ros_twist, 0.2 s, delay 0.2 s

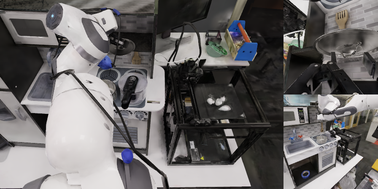R 783 58 757, 63 -38 -67, 52 85 0, 50. Camera 94 -45 1249, 64 1 -77, 3 -100 1

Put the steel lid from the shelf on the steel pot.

twist: {linear: {x: 0.000, y: 0.000, z: 0.000}, angular: {x: 0.00, y: 0.00, z: 0.00}}
gripper: {position: 0.010}
